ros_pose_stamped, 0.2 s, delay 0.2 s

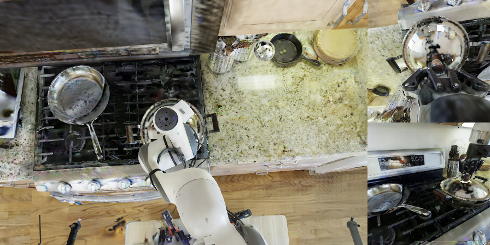R 496 118 179, 18 -2 -98, 12 99 0, 42. Camera 190 93 1421, 25 -2 -97, -5 -100 0
pose: {position: {x: 0.4961, y: 0.1179, z: 0.1788}, orientation: {x: 0.059, y: 0.994, z: -0.006, w: 0.089}}
gripper: {position: 0.0416}

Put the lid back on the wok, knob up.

pose: {position: {x: 0.4941, y: 0.1170, z: 0.1787}, orientation: {x: 0.059, y: 0.995, z: -0.008, w: 0.086}}
gripper: {position: 0.0019}
